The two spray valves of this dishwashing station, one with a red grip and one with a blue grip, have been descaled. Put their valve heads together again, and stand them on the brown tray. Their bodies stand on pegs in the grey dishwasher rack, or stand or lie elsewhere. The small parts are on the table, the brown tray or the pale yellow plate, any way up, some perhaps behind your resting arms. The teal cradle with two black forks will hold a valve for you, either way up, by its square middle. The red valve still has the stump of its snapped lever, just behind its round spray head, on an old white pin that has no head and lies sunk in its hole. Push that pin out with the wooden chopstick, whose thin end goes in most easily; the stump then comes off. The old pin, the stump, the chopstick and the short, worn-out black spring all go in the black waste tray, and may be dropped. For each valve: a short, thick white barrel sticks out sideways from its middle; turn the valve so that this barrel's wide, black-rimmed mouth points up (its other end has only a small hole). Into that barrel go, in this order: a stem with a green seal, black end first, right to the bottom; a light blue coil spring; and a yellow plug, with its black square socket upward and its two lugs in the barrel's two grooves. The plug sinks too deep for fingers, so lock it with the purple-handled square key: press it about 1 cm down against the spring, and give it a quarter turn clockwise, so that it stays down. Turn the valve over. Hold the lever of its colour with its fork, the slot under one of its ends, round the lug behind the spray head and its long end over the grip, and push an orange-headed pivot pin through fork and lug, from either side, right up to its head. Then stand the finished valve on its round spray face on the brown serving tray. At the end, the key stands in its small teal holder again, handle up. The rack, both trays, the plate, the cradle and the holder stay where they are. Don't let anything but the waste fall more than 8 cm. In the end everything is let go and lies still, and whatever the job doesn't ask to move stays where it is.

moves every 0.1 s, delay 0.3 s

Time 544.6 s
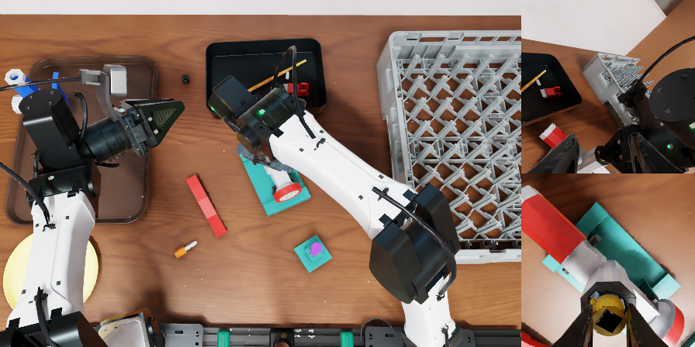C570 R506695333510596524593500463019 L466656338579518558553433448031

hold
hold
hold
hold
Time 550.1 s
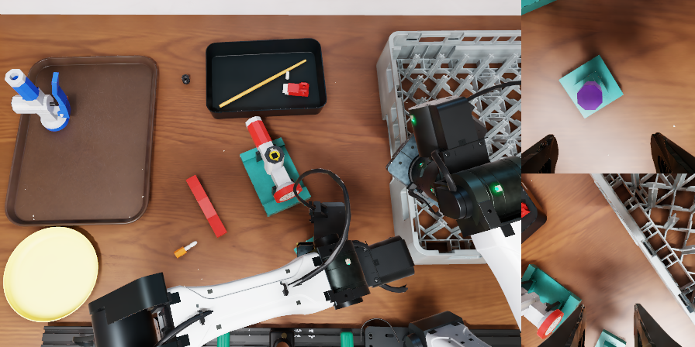C570 R559664317505588547581523447028 L529696285506595532600493502056

L486516506502500506500
L483517506502500507500
L482517505502500508500
L484515503502501508500
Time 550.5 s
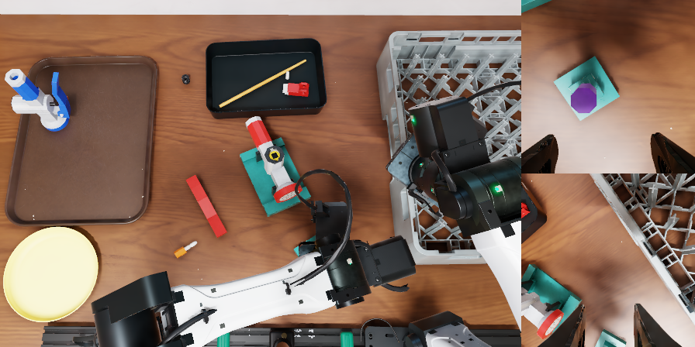C570 R559664316505588547581523447028 L530697286507594532600491503056

L484514502502501508500
L484513502502501508500
L484512502502501508500
L484512502502501508500
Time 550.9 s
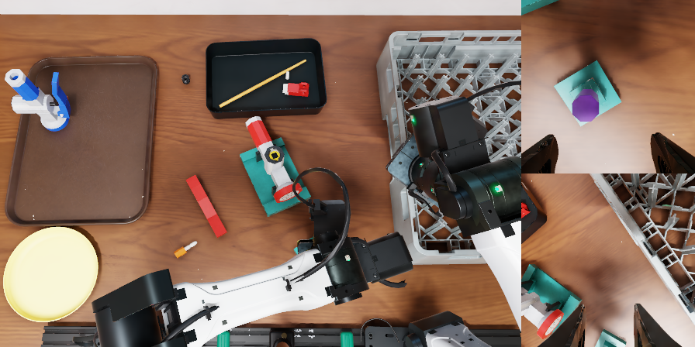C570 R559664316505588547581523447028 L529698286506595532600492504056

L485512502502501507500
L487509502502501506500
L492505502502501504500
L496501502
L498500501
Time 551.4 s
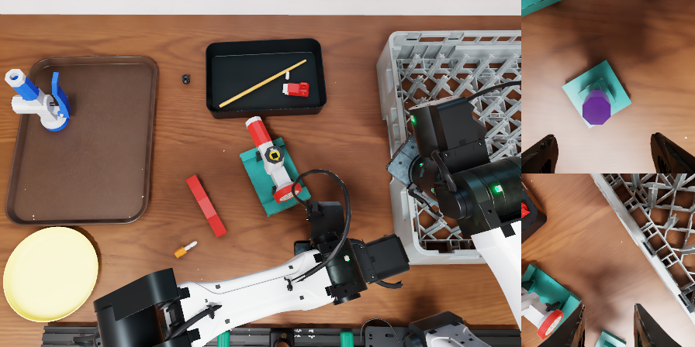C570 R559664317505588547581523447028 L527701286502595532600497503056

hold
hold
hold
L499507501
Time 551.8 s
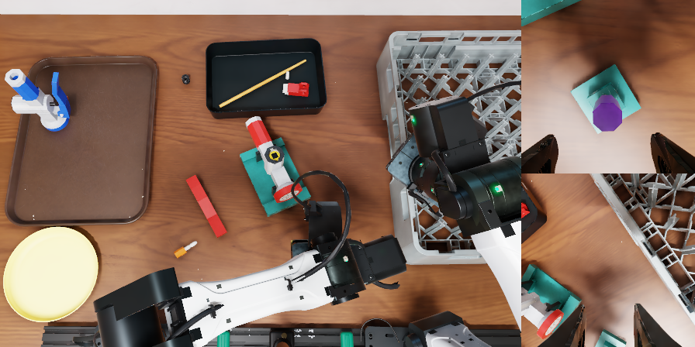C570 R559664317505588547581523447028 L526701287501594534600498502056

L499513503
L500511503
L501511504
L503510504
L502511504
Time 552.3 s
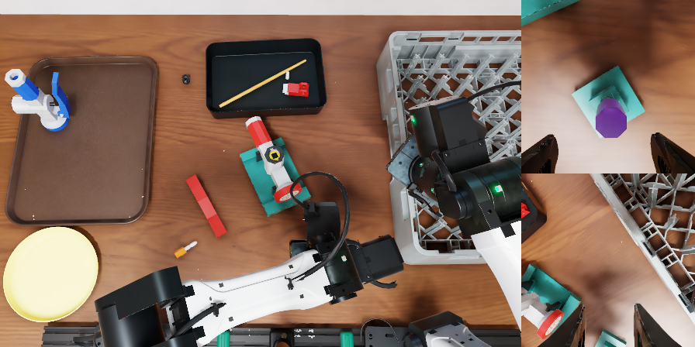C570 R559664317505588547581523447028 L525704288500594534600499503056

L501508503
L502506503500500500500
L503506503
L503508503
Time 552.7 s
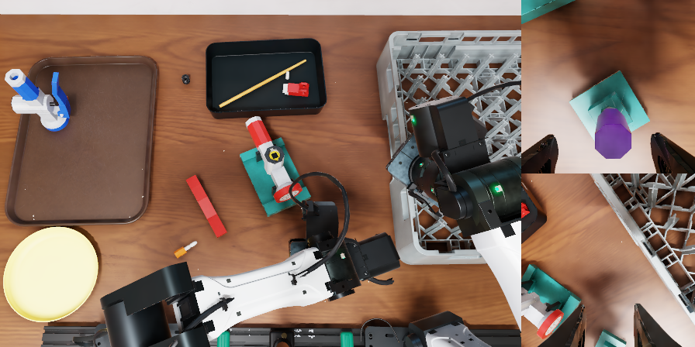C570 R559664317505588547581523447028 L525708289500594534600500503056

L502508503
L502507503
L502504502
L502501502
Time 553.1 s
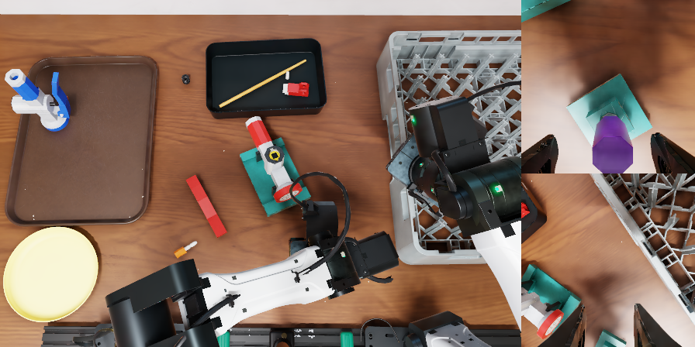C570 R559664317505588547581523447028 L525710290499594534600500502056

L502500501
L502500501
L502500501
L502500501
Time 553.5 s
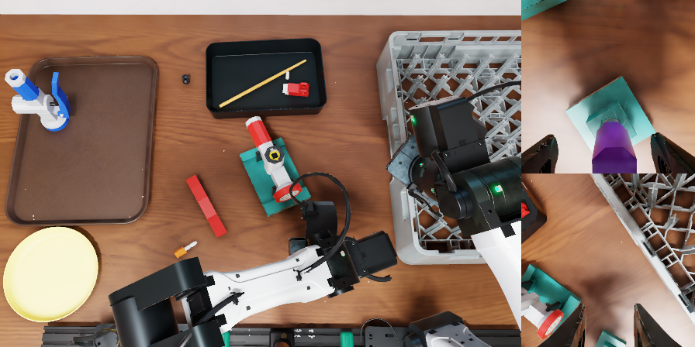C570 R559664317505588547581523447028 L525711290499594534600500502056

hold
hold
hold
L501500500501500500491
L501500500501500500491
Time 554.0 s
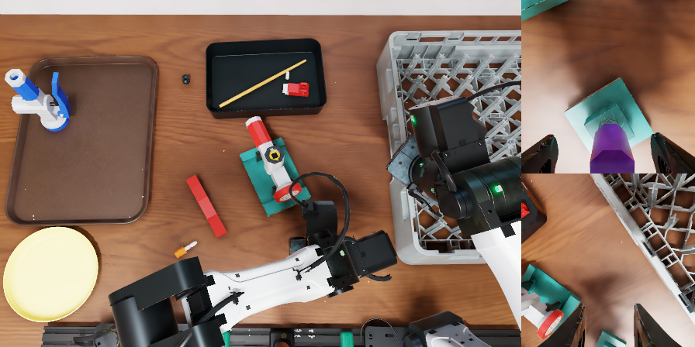C570 R559664317505588547581523447028 L525711290500594534600499502056

L501499500500500500482
L500500499500500500482
L501500499500500500482
L500500499500500500482
L500500499500500500483
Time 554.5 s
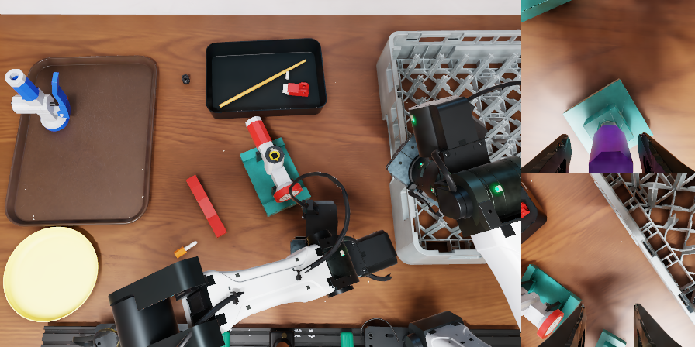C570 R559664317505588547581523447028 L526711290500594534600499503032

L500500499500500500486
L500500499500500500486
L500500499500500500491
L500500499500500500491
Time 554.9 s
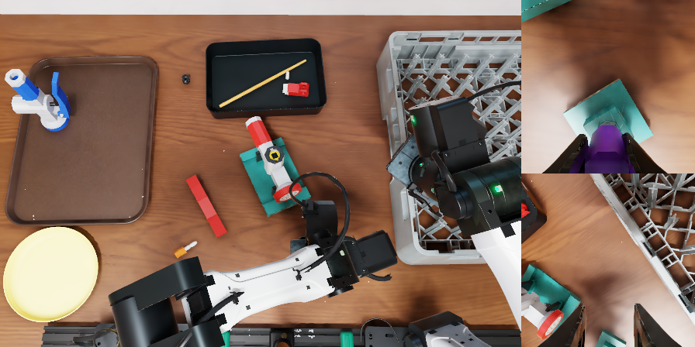C570 R559664317505588547581523447028 L526711290500594534600499503020

L506490501501500497491
L511480503502500495490
L510477504502500495490
L511474504502500494490
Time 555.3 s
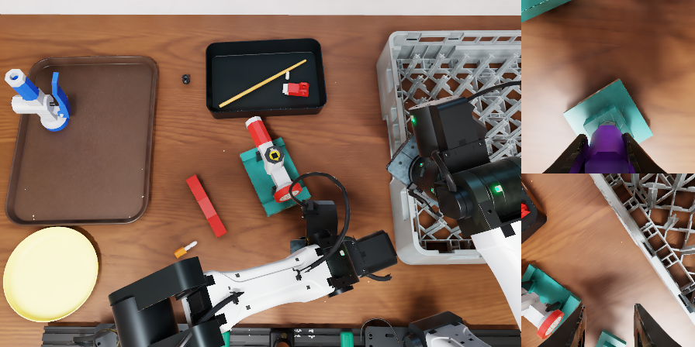C570 R559664317505588547581523447028 L526711290500594534600499503020

L511470504503500494490
L511467504503500494490
L511464504503500493490
L511464504503500493490
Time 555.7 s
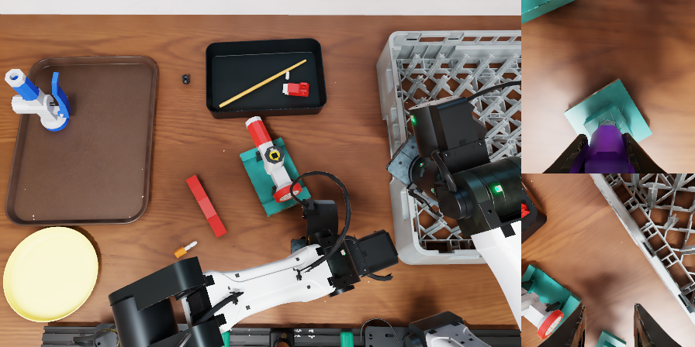C570 R559664317505588547581523447028 L526710290499594534600500503020

L509472503502500494490
L508480503502500495490
L506486502501500497490
L505489502
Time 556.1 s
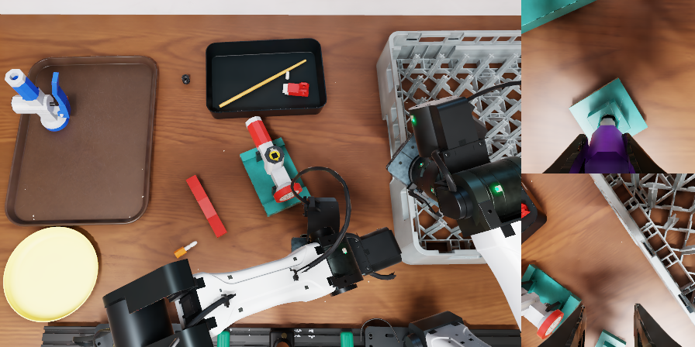C570 R559664317505588547581523447028 L526706290499594534600500503020

L504491501501500498490
L504494501
L503493501
L502493501
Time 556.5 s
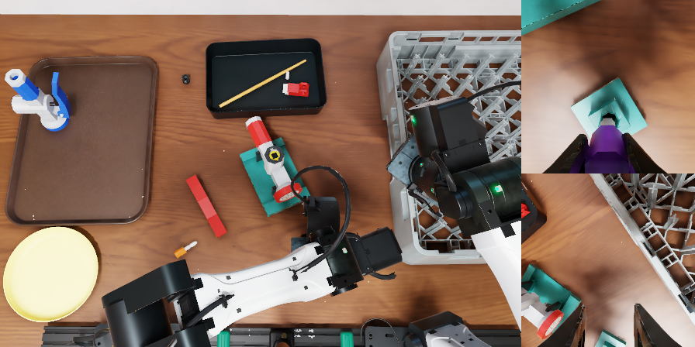C570 R559664317505588547581523447028 L525705290499594534600500503020

L502494501
L502494501
L502494501
L502494501
L502494501
L503494501
L503494501
L503494501
L503494501
L503495501
L503497501
L502498501
L502499500
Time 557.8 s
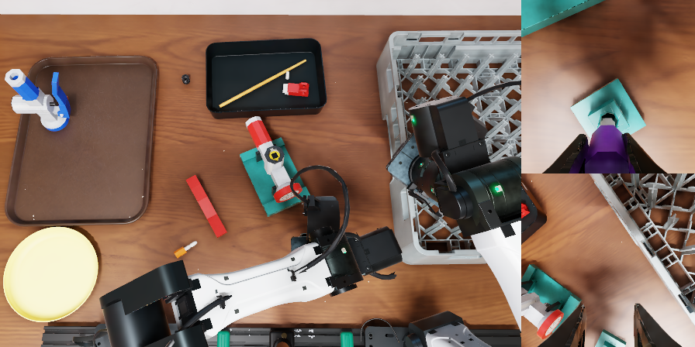C570 R559664317505588547581523447028 L526704290500594535600499503020

L501499500
hold
hold
hold
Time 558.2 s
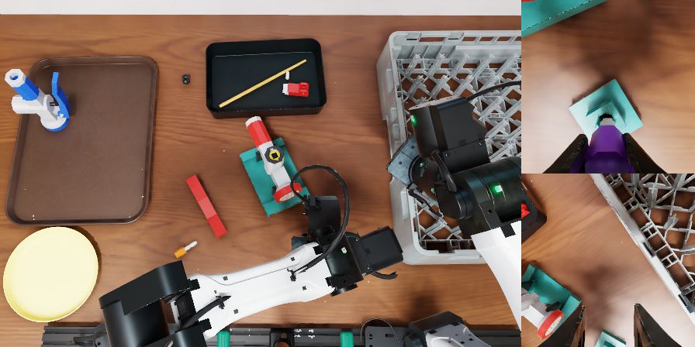C570 R559664317505588547581523447028 L526704291501594535600498503020

L496488500500499501490
L493476499
L484460503500496499490
L477451508501493498490
L472450519501489498490
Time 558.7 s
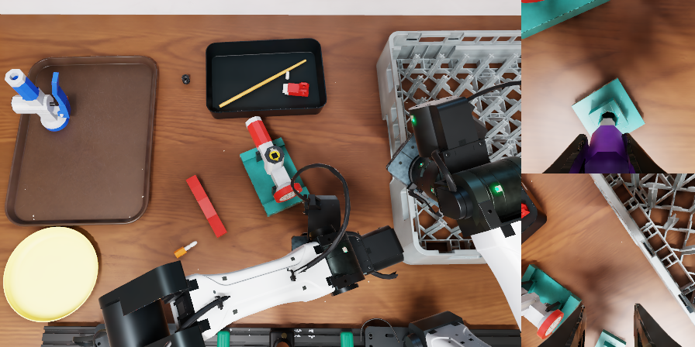C570 R559664317505588547581523447028 L524701290498594534600501503020

L472454528501487498490
L473460541501485497490
L474463549501485497490
L479472548500487497490
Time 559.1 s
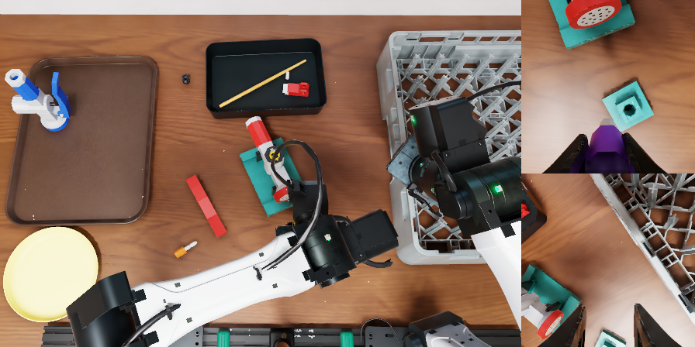C570 R559664317505588547581523447028 L517685293497594535600500509020

L485483543499491498490
L489495539497493501490
L493504528496496502490
L495508530496496502490
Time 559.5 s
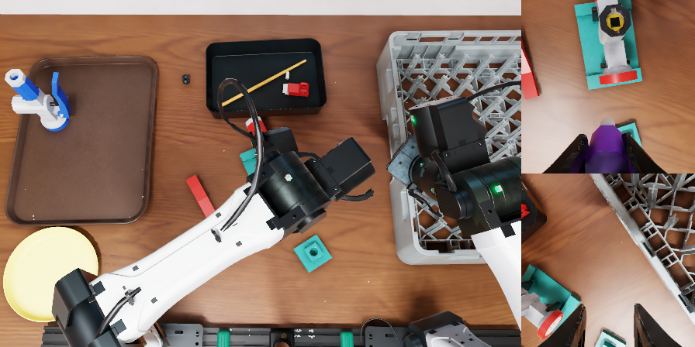C570 R559664317505588547581523447028 L507668311496592539595491530020

L495510534496496501490
L494512540495494501490
L496514530495496502490
L502522522495499502490
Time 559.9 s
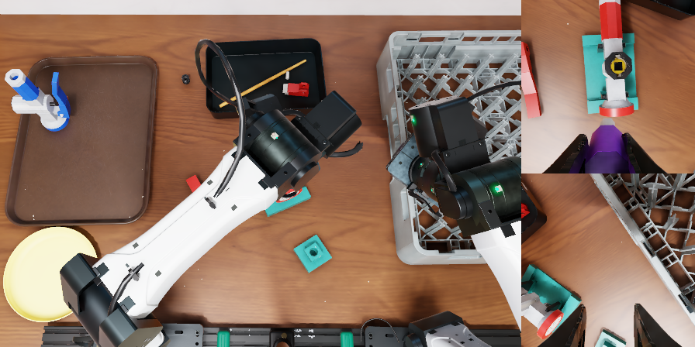C570 R559664317505588547581523447028 L504666322493592539592491537020

L507526517494500503490
L507529516494500504490
L506528515494500503490
L503526509495501503490
